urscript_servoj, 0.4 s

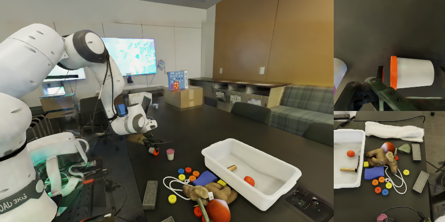R joints 49 48 -14 -120 -12 180 22, 490 337 28, 25 0 -97, -49 86 -13, 74. Camera 277 -432 553, 38 88 -30, 91 -41 -5
servoj([0.8612, 0.8419, -0.2401, -2.0940, -0.2109, 3.1379, 0.3865])
rq_move(30)

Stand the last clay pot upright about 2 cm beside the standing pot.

servoj([0.8037, 0.6838, -0.1826, -2.1678, -0.1175, 3.0003, 0.4238])
rq_move(35)
